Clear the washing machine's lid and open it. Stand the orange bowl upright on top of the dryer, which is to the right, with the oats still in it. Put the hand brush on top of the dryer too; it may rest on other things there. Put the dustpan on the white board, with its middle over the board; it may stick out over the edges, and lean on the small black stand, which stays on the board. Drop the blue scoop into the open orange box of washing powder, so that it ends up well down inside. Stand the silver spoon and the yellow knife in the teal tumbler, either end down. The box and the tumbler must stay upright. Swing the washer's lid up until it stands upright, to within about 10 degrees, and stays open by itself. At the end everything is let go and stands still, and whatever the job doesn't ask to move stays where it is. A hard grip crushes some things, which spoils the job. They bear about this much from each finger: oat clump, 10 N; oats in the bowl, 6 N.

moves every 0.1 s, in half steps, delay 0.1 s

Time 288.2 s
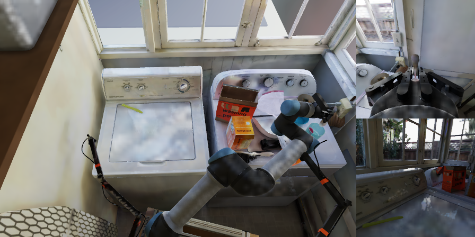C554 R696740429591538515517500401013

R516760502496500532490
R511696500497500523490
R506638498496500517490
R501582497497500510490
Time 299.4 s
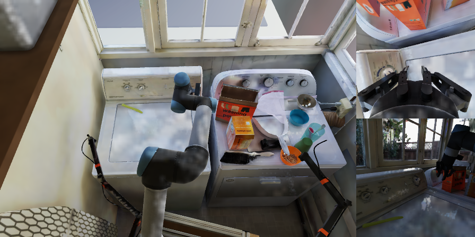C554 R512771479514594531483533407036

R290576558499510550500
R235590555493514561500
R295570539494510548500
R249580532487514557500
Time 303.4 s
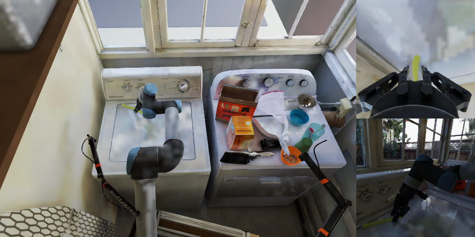C554 R429806491458588520456500410021

R502500499500500500479
R502500499500500500481
R500500500500500500481
R500500500500500500481
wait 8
R504474498498496484490
R507450497496490469490
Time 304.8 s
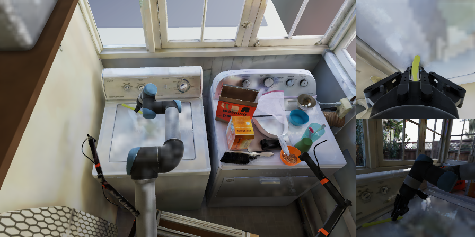C554 R429806491458589520456500410019

R540414486494486453490
R567388474492482445490
R598372464492480438490
R618360456491480437490
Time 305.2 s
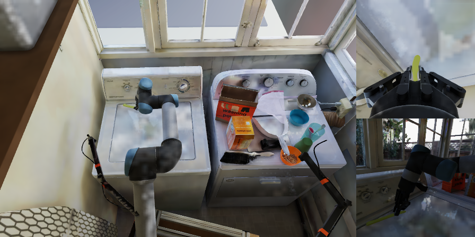C554 R433798489472595516461504408019

R596388465495484450490
R603386462495484450490
R609384460494482448490
R621374457492482445490
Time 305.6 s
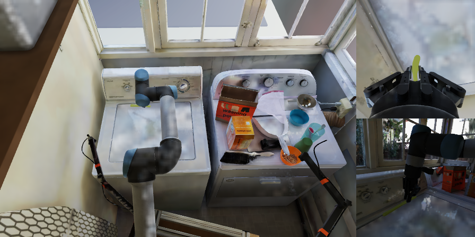C554 R446785485494599511469509405019

R596396465495484457490
R601390463494484453490
R608384462495484450490
R621372457492482445490
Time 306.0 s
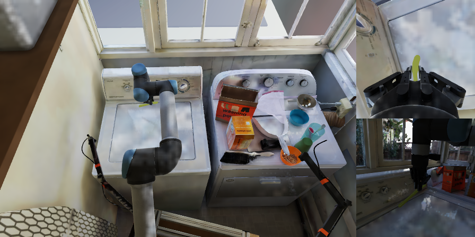C554 R461771479516598508479511403019

R597394467495486457490
R604388464494484453490
R610384461495484450490
R622372456494482444490
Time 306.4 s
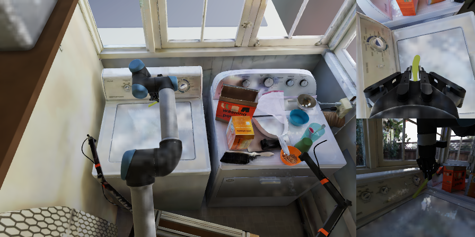C554 R473759475535593507489512401019

R600398465494486455490
R606392463494486453490
R611388461493486451490
R624378455492484445490
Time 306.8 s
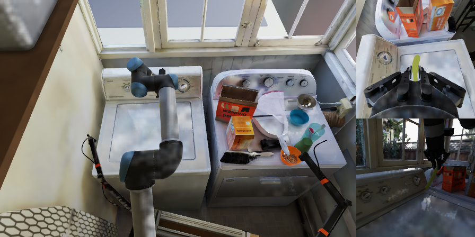C554 R486746471553584508498511401019

R600400463494486455490
R608394462494486453490
R611388461495484450490
R624376455492484445490
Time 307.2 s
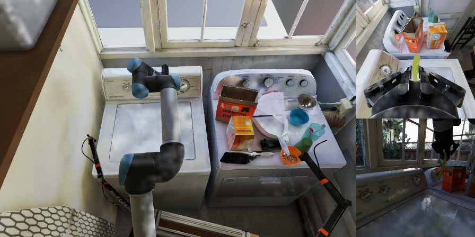C554 R498735467567573509505508400019

R600400463494486455490
R605394461494486453490
R611390459495488461490
R622378454497490467490
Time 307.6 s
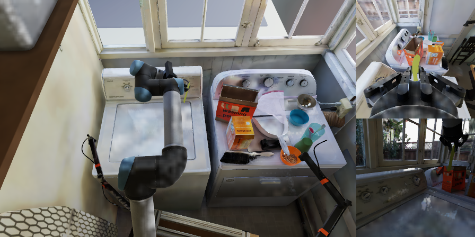C554 R512721462581557513514503401019

R599402461497494477490
R604396459498496486490
R610392457499500492490
R622380454
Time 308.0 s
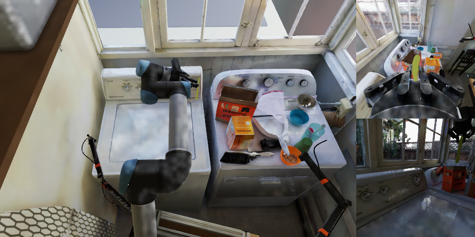C554 R525708457586549514517500401019

R600404463
R605398461
R575422471
R552442479
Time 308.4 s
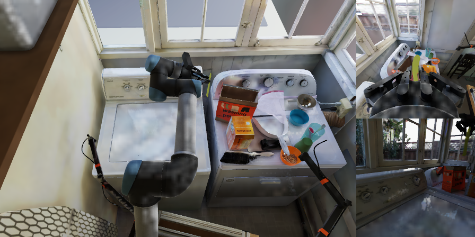C554 R536698453586548514516499401019

R531462487
R517476493
R509484496
R505486496
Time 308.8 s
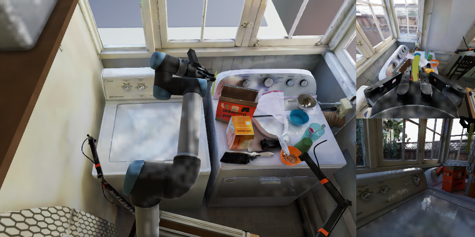C554 R541694451586548514516499401019

R503490497
R501492497
hold
hold
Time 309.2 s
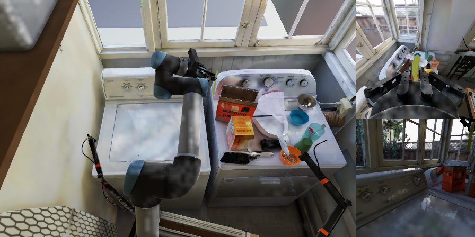C554 R542692451586548514516500401019

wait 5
R518510508
R570526523500500504490
R649552542497502508490
R749584558496504512490
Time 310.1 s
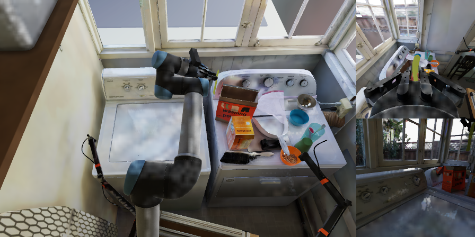C554 R544692452586549514516500401019

R724576550496504510490
R802598546496504512490
R735578531497502508490
R819600518497502508490
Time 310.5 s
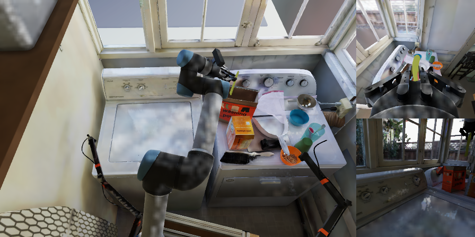C554 R577702458584553512514500401019

R750580508
R839602484
R766580479
R700562481
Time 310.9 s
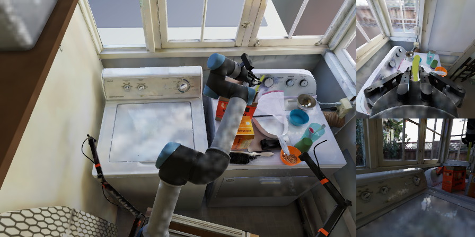C554 R611712459583555511514499401018

R767578451499498498490
R709564457
R801586417498496494490
R741570429498498494490
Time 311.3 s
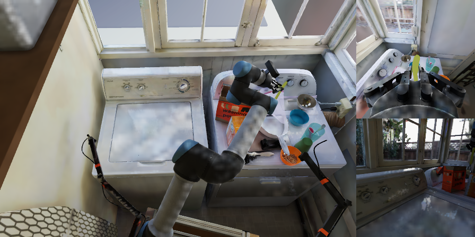C554 R639719454583555512514499401018

R794584390496496491490
R725566410497498493490
R750574382495496489490
R684558407494498492490
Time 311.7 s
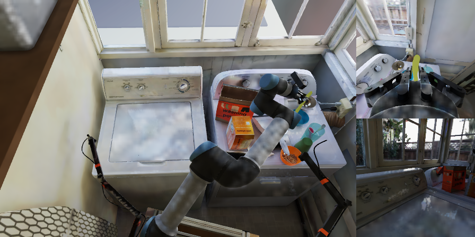C554 R670727443585552512516498401018

R688558394494498492490
R655550408494498492490
R613540432496498495490
R572530455
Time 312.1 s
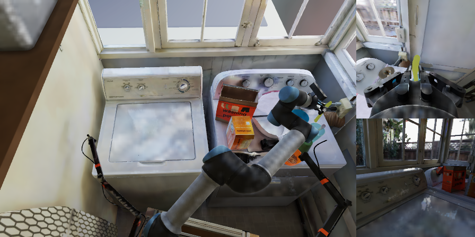C554 R691732431587549512516495401018

R541522474
R521516487
R511514495
R507512497
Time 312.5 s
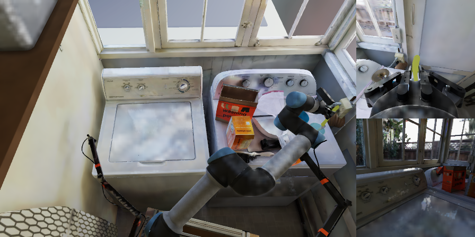C554 R695734428587548512517495402018

R504512500
R503508501
R500506500
hold
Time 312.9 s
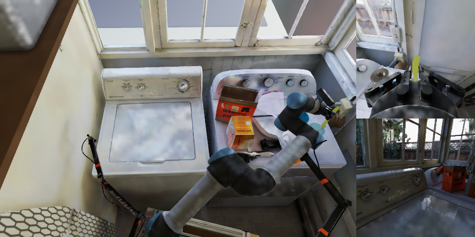C554 R696735428587548512517495402018

hold
hold
hold
hold
hold
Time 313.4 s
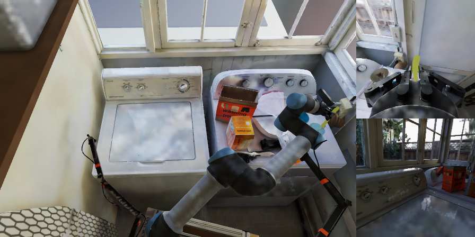C554 R696736428587549512517494402018

R500494500
R500492500
R506568504501500502490
R513708505499500509490
R513708505499500509490
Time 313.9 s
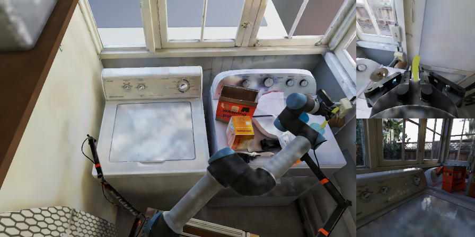C554 R696739428586549512517495402018

R511758500497500514490
R507698497498500512490
R503640497499500509490
R503588497
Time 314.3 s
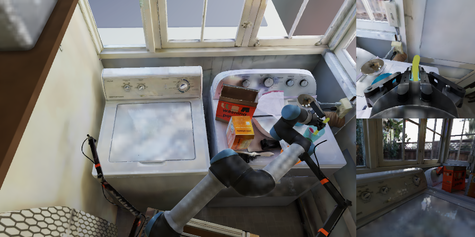C554 R697765428584553512517495402018

R501552497
R502532499
R502524499
R502518499
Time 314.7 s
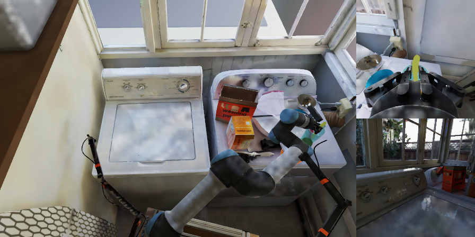C554 R697770428583554512517495402018

R502512499
R500504500
hold
hold
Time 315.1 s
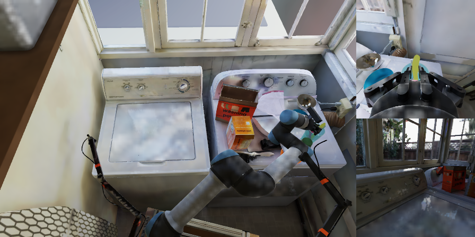C554 R698772428583554512517495402018

R500496500
R500496500
R500496500
R500496500
R500496500
R500496500
R500496500
R500496500
R500496500
R500496500
R500496500
R500496500
R500496500
R500496500
R500496500
R500496500499500498520
R500496500499500498520
R500498500499500498520
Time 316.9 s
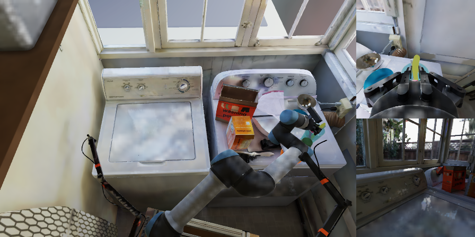C554 R698772428583554512517495402018

R500498500500500500520
R498500501500500500511
hold
hold
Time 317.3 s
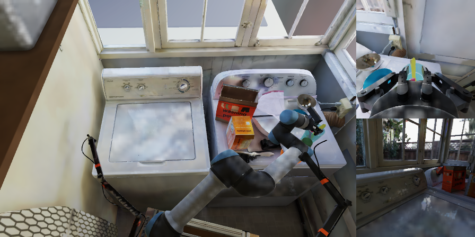C554 R698771428584554512517495402038

hold
hold
hold
hold
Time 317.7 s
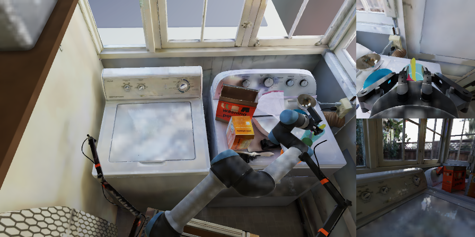C554 R698771428584554512517495402038

hold
R485480500
R471458497
R438424497
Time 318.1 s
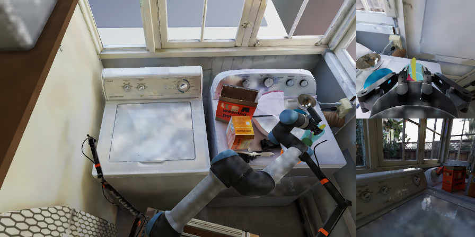C554 R697770428583554512517495402038

R410398498
R385380500
R369372502
R395400502
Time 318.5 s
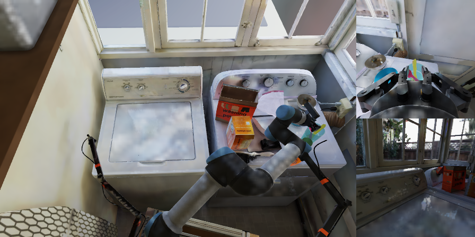C554 R688760428583554512517495402038

R390400502
R385398504
R374388504
R362378505
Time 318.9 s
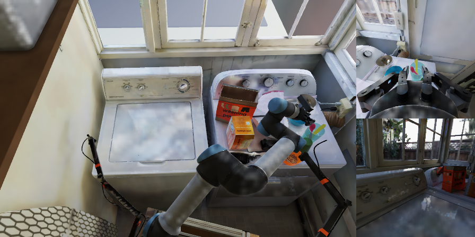C554 R674747428583554512517495402038

R391406504
R389402504
R385400504
R374388504
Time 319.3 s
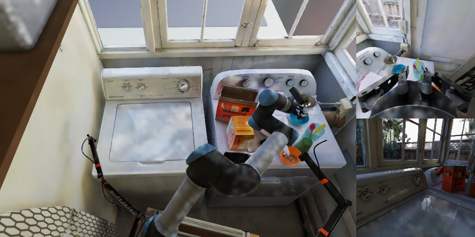C554 R659734429583554512517495402038

R362378505
R393406503
R425436503
R457464500
